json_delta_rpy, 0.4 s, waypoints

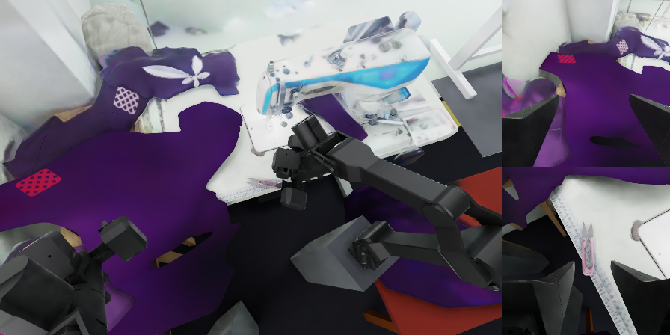R 285 -167 63, 37 36 -86, 69 -72 -1, 45. L 347 239 289, 78 3 -63, 2 -100 -2, 86. Camera 141 41 750, 29 -22 -93, -60 -80 0

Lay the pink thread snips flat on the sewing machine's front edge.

{"right": {"position": {"x": 14.2, "y": 22.2, "z": -44.8}, "rotation": {"roll": 0.1, "pitch": -0.1, "yaw": -0.3}, "grip": 0.54}}
